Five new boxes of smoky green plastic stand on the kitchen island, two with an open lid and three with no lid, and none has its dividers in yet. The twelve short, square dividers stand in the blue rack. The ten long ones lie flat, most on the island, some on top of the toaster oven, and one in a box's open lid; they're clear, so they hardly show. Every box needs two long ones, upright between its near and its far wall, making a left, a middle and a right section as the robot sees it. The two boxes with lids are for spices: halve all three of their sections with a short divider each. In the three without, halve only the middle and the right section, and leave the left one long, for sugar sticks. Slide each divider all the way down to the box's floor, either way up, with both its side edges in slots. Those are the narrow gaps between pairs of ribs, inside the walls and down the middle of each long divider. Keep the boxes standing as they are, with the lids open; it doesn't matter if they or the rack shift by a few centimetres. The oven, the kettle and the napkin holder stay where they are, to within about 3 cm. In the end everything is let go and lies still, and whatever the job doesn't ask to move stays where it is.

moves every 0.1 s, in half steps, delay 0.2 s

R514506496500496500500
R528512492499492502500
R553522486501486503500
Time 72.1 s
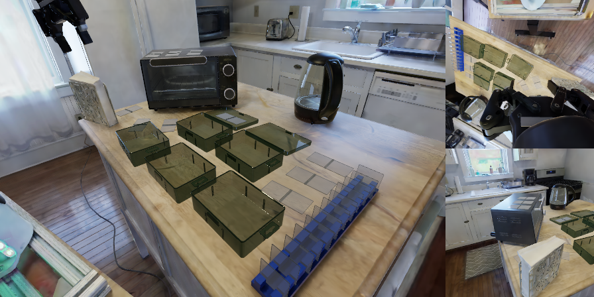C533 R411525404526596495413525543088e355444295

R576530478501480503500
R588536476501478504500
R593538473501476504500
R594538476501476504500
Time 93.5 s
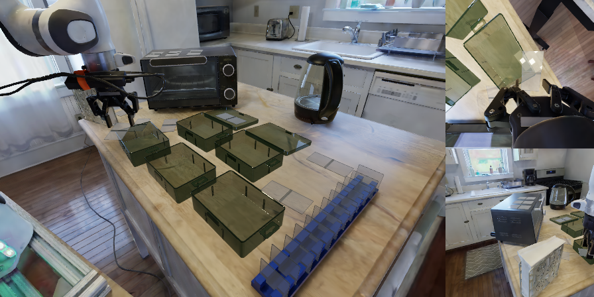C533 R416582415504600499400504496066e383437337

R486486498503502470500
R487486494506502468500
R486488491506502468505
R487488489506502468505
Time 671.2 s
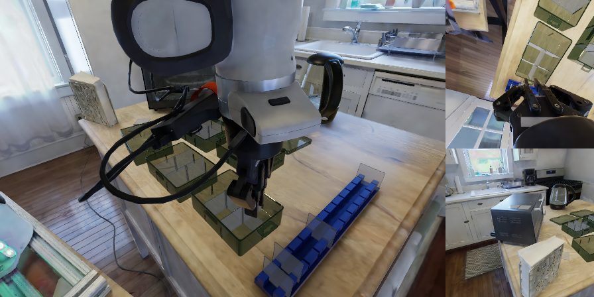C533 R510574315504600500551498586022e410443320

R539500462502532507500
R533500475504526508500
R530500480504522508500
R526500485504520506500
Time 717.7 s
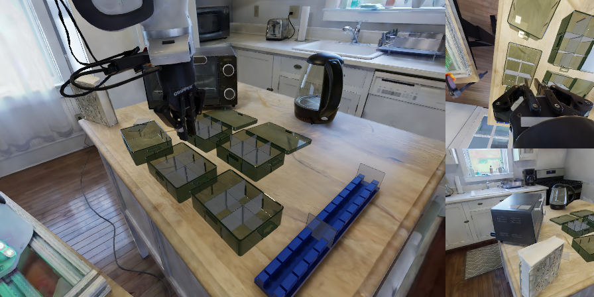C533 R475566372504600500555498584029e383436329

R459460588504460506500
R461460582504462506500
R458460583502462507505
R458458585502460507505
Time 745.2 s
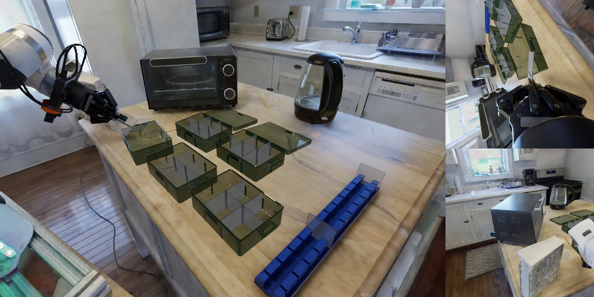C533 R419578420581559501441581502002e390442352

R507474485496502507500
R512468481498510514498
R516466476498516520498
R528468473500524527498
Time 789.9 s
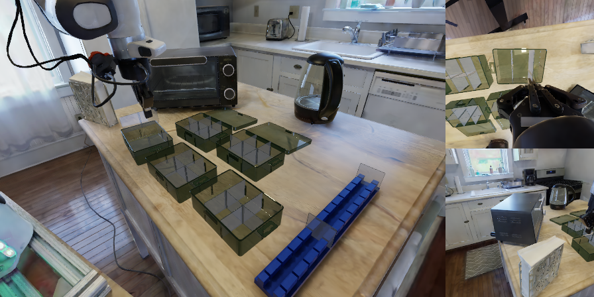C533 R441573412502600507446495584002e375437339

R499496504
R499496504
R501496503
hold
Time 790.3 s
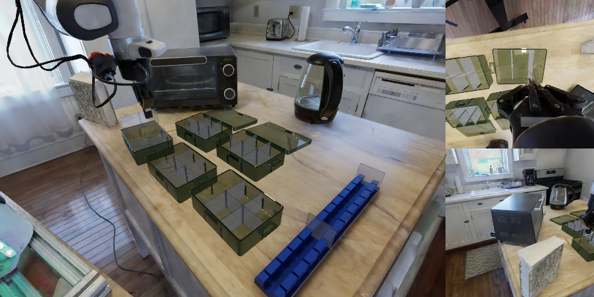C533 R440573412502600507446495584002e375437339

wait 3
R499502497
R499504497
R499504497
R498504499
R498504499
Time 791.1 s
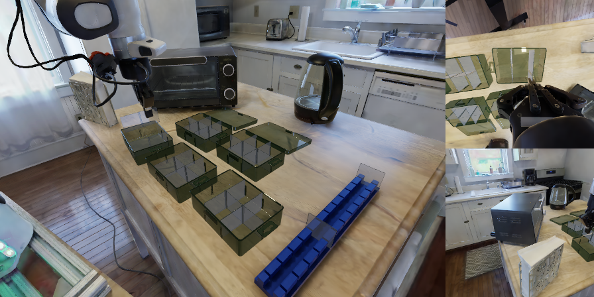C533 R441573413503600507447495584002e375437339

R498504499
R498504499
hold
hold
R500504500
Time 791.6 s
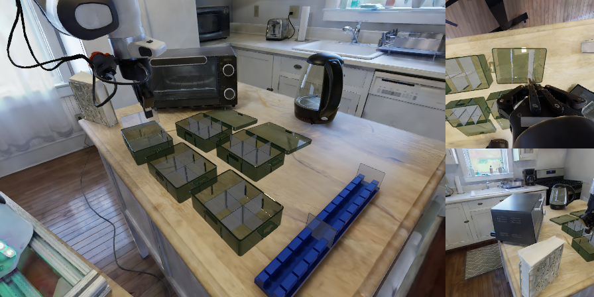C533 R441573413502600507447495584002e375437339

R500506500
R500506500
R502504501
hold
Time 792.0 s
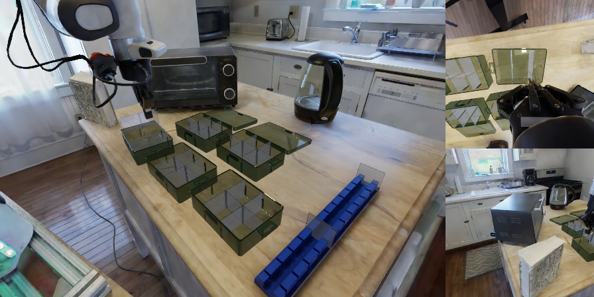C533 R440574412502600506447496584002e376437339

hold
R501502503
R501506503
R500508500
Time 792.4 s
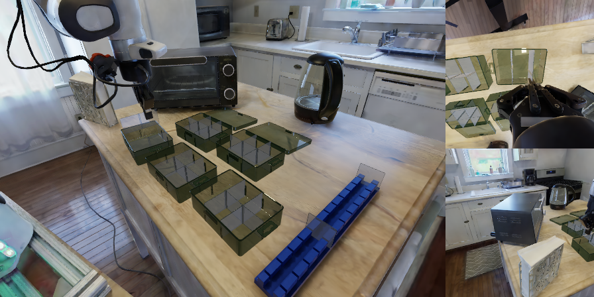C533 R441574413502600507447495584002e377437339

R501510498
R499512497
R499514496
R497516495
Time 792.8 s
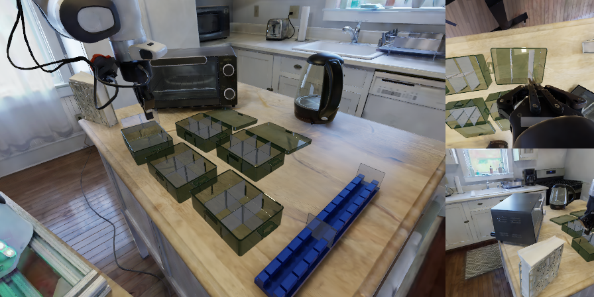C533 R441575413502600507447495584002e378437339

R497516495
R497512495
R497508495
R497506495
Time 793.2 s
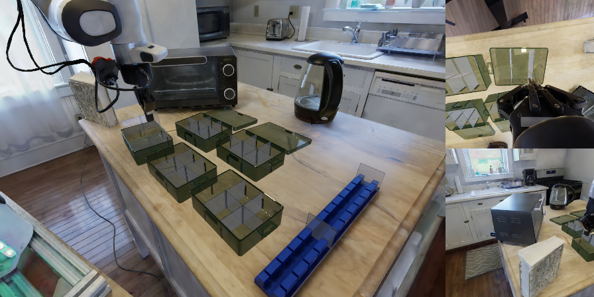C533 R441576413502600507447495584002e380438339

R500504494
R500502494
R499502496
hold
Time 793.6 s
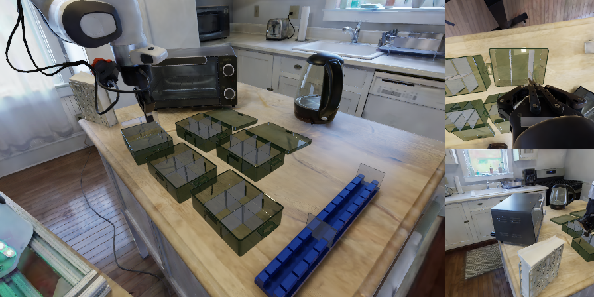C533 R440577413502600507447495584002e380438339

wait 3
R500500500
R500504500
hold
hold
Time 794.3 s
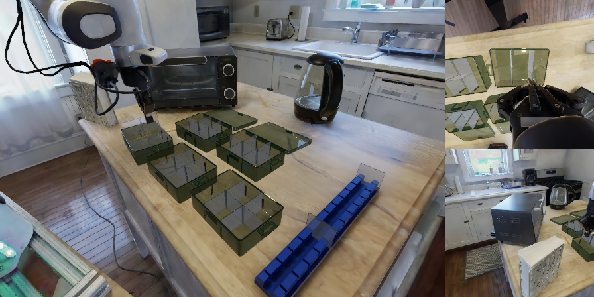C533 R440577412503600507447496584002e380438340

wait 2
R500504500
R500506500
R499506502
R499504502
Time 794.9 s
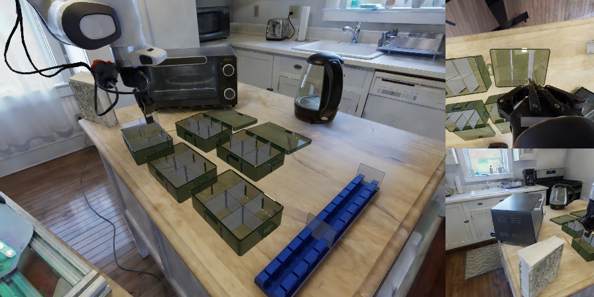C533 R440578412503600507447496584002e381438340

hold
hold
hold
R499502502
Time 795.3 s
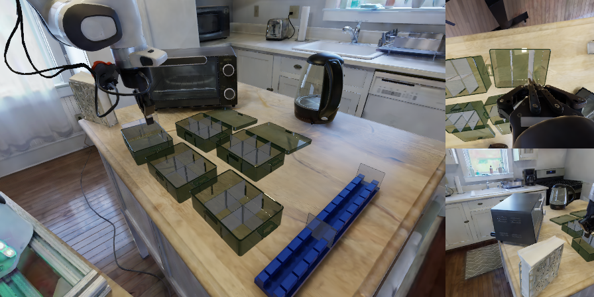C533 R440578412503600507447496584002e382438340

R499504502
R499506502
R500506500
R500506500
R500506500
R500506500
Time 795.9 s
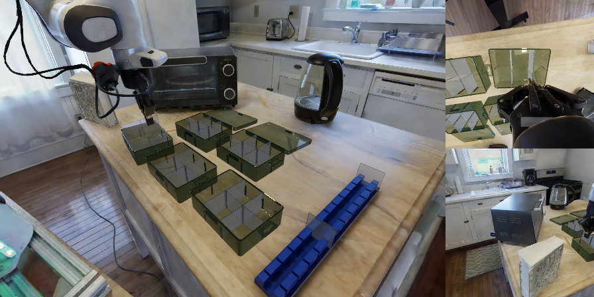C533 R440579412503600507447496584002e383438340

R500506500
R500506500
R500506500
R500506500
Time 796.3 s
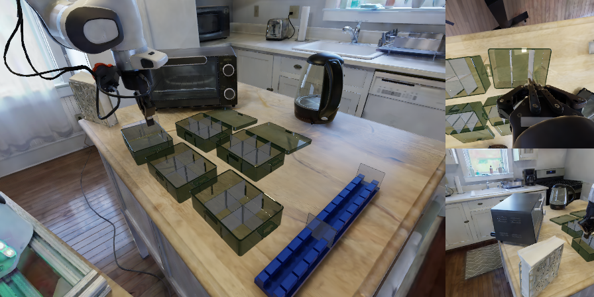C533 R440580413503600507447496584002e384438340

R501506498
R499506497
R499504497
hold
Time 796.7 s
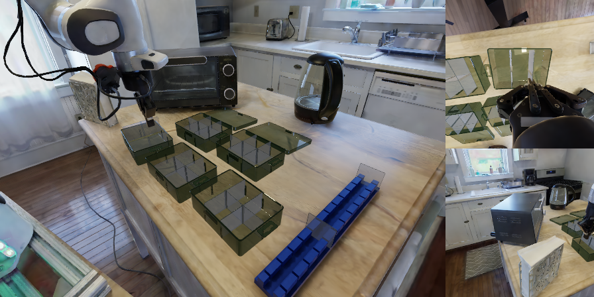C533 R441580413502600507447495584002e385438340

hold
hold
R501504498
R501508498
R501514498
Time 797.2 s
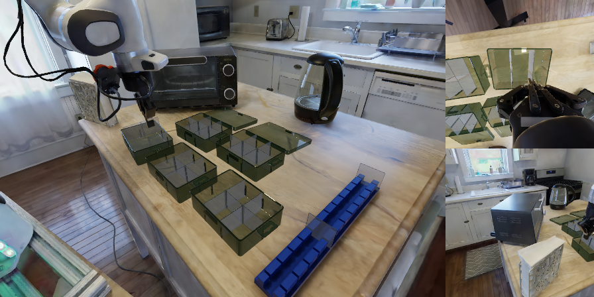C533 R440581413502600507447495584002e386438340

R498518499
R498520499
R498520499
R498518499
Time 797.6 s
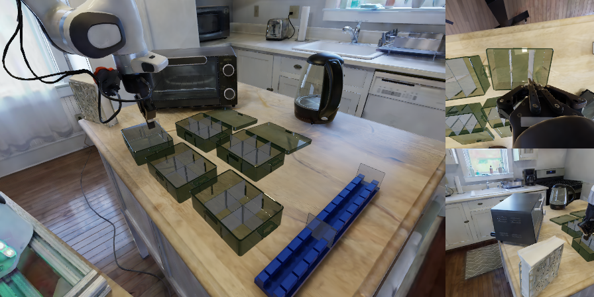C533 R441583412503600507446496584002e388438340

R500518500
R500514500
R500510500
R503506499499500502520
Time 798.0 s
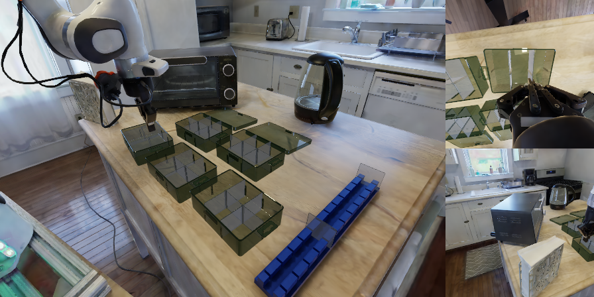C533 R440585413503600507446496584002e392439339

R503504497499500502520
R505502497499500502518
R505500497500500500508
R505500497
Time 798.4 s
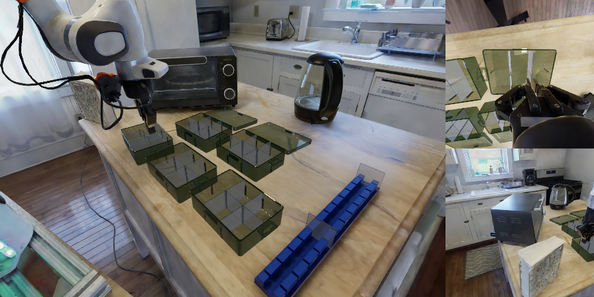C533 R440586413502600507446495584022e394439339

hold
hold
hold
R499500504
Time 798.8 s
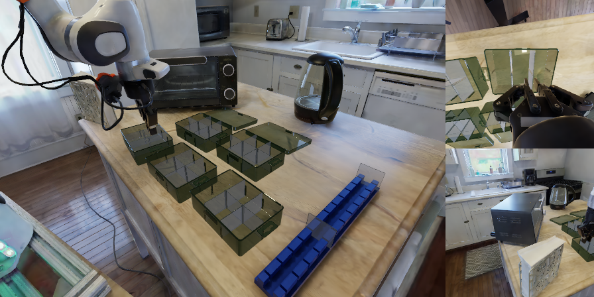C533 R441586412502600507447496585022e394439339

R499500504
hold
R499486502
R499474502
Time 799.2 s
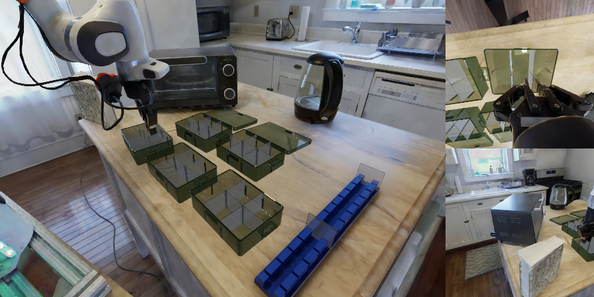C533 R440586412503600507446496584022e393439339

R506446496499502502500
R511420487498506499500
R529420463494512498500
R543428445493518496500
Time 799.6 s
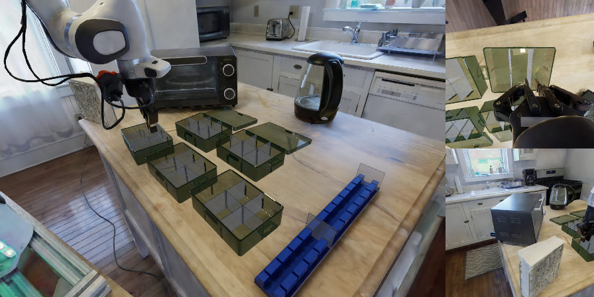C533 R441582413500600509448492585022e389439339

R544448436493520496500
R548468429494524498500
R551484426496526501500
R555494419497528503500
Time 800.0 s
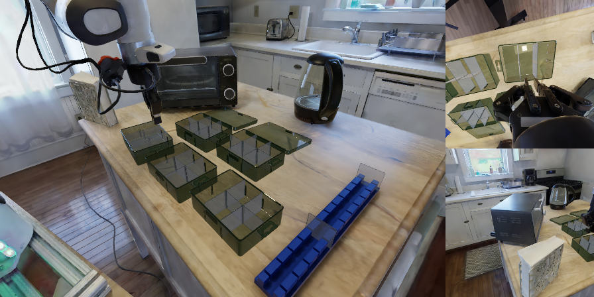C533 R449574407504600507456496589022e380437339

R540498433497524503500
R540500433496524505500
R540500433496526505500
R549500425496530505500
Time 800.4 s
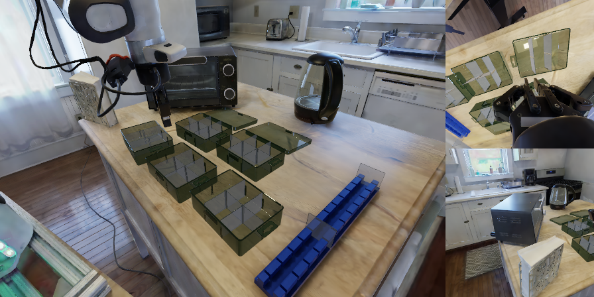C533 R458573398504600506466495594022e380437338

R538502441494524504500
R542502440494526504500
R546502441496528505500
R556500436496530505500
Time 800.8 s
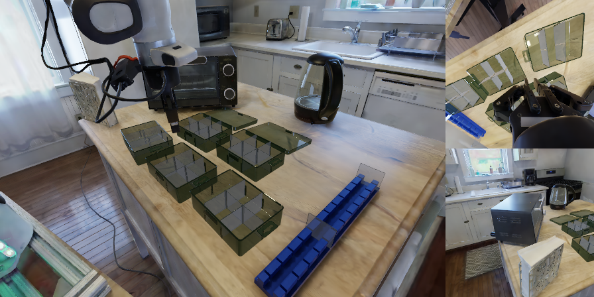C533 R466573388505600505478496597022e383437336

R545500451498524506500
R548502450498526506500
R550502449498528506500
R559502439498530506500
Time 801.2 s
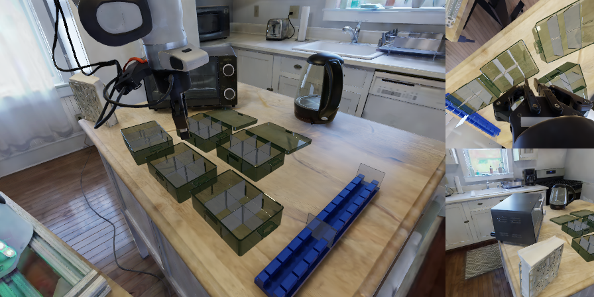C533 R474573380506600504489497599022e387437335

R544500453500524506500
R547502452499526508500
R550502449499528508500
R559500441498530508500
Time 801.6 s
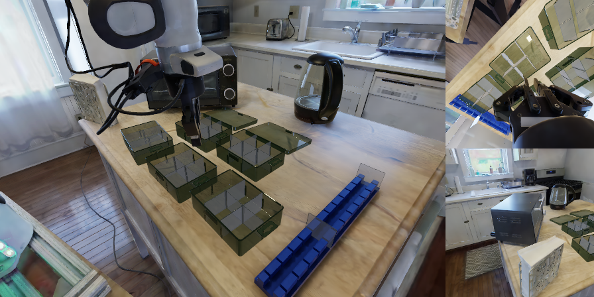C533 R482573371506600503501497600022e392438332

R546500454498524506500
R549502453500526506500
R552502449500528506500
R559500441499530508500
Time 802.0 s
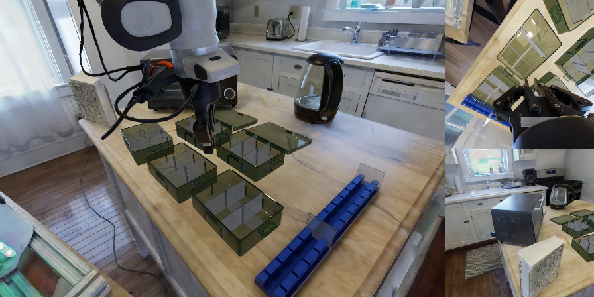C533 R490574363506600502513497599022e398439329

R546500454499524508500
R551500453499524508500
R554500450500528506500
R561500442498530506500
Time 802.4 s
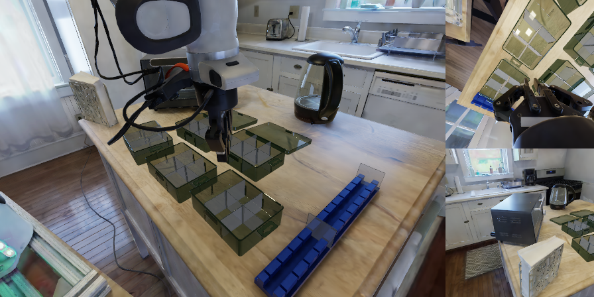C533 R498574355505600501525497597022e403440326

R548500455498524506500
R551500453500526506500
R553500452500528506500
R562498444500530506500
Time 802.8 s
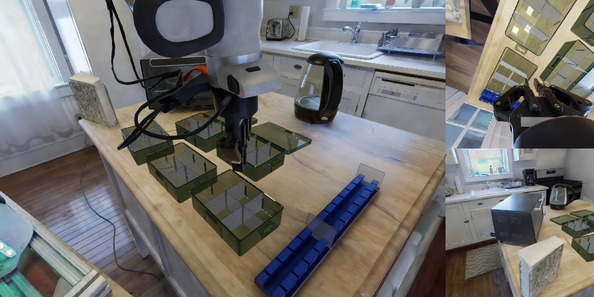C533 R506574346505600500537498593022e409442322

R548498456500524506500
R553498454500524506500
R556500451500528506500
R563498442500530506500
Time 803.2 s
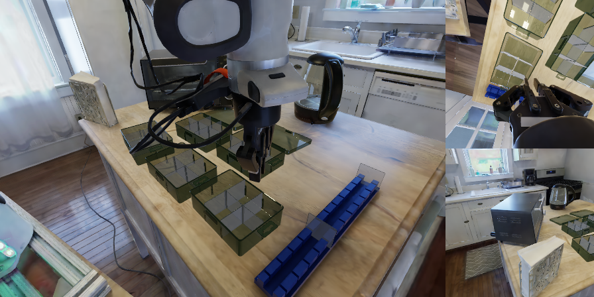C533 R514574338504600500548498588022e414445319

R550498457500524506500
R554498456502524507500
R556498455502526507500
R560498452500528506500
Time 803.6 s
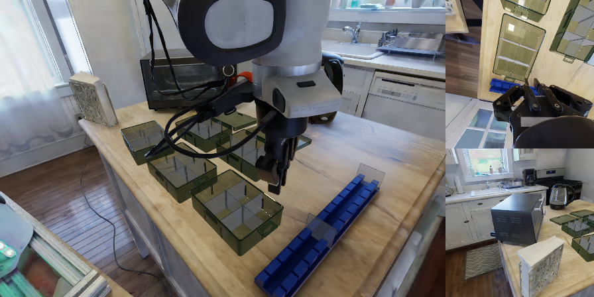C533 R522575330503600500558498582022e420448316

R552498456500524506500e540528492
R545500464500522506500
R539498477503520505500
R533496488503518505500
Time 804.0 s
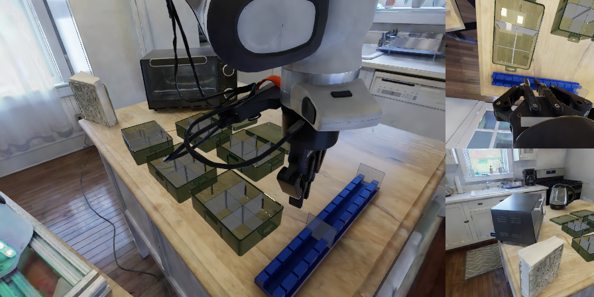C533 R530575321502600499567499575022e425451314

R528496492503516505500
R522494497504514506500
R518494497504512506500
R515494499504510506500
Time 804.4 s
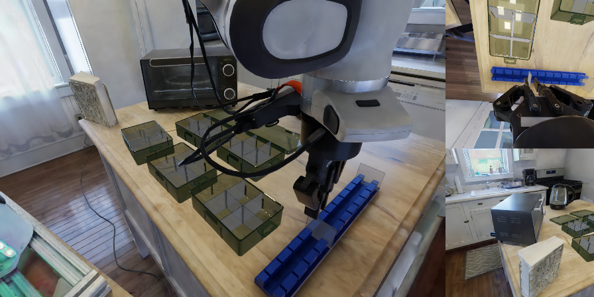C533 R535576317502600498571500570022e428454313

R515494500503510505500
R515494500503512505500
R511494504503510505500
R506492506503508505500
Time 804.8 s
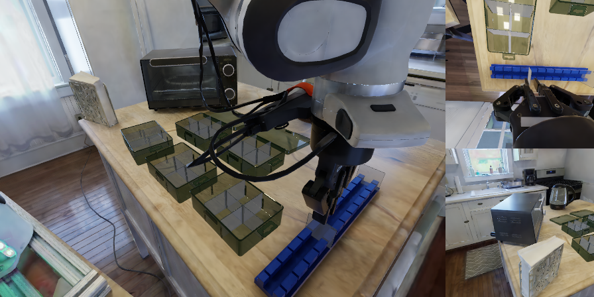C533 R537576315502600498573500568022e430455312

R503492509503506503500
R501492511503506503500
R499492510503506503500
R499492510503504503500
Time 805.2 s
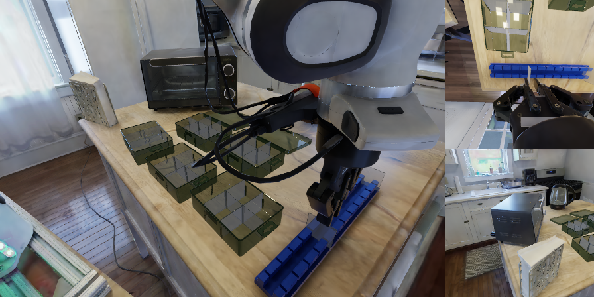C533 R538576314502600498574500567022e431456312

R499492510503504503500
R499494510
R499496508
R499498504
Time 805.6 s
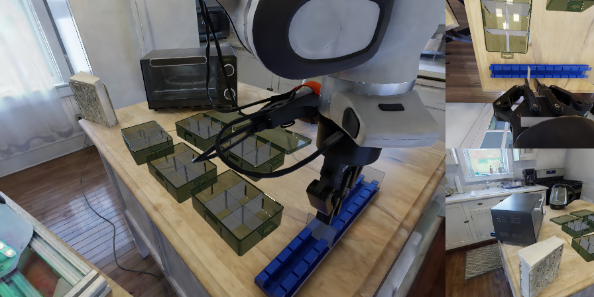C533 R538575315500600499575501566022e431456312

hold
hold
hold
R496512499
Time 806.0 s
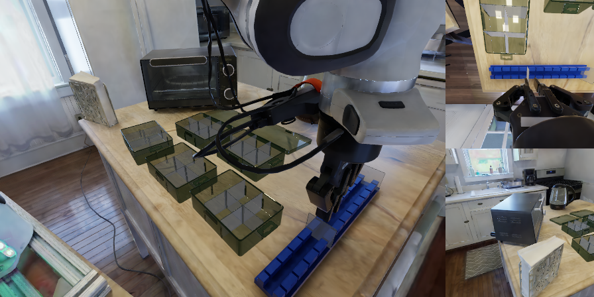C533 R538575316500600499576500565022e431456312

R492524499
R492534499
R494538498
R497536497
R501526496
R501522496
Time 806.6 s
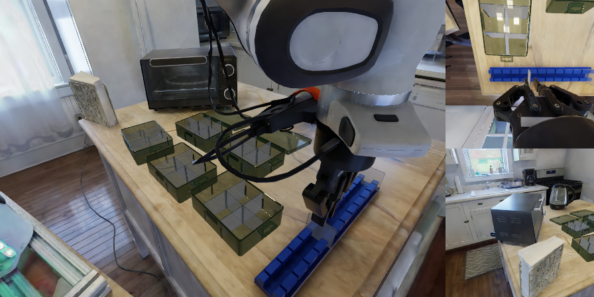C533 R537580316498600500576501565022e432458312

R502520494
R502520494
R502522492
R501522492
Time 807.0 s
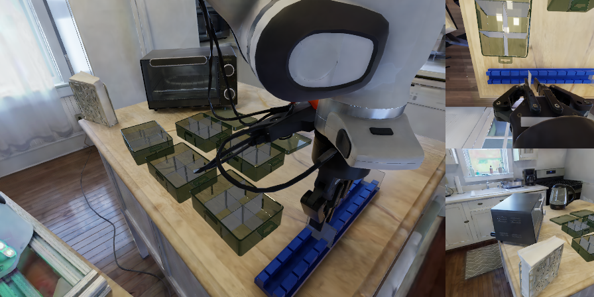C533 R537582316498600501576501565022e434459311

R501516492497500495492
R500512494497500495492
R500506494496500494495
R502504494496500494500
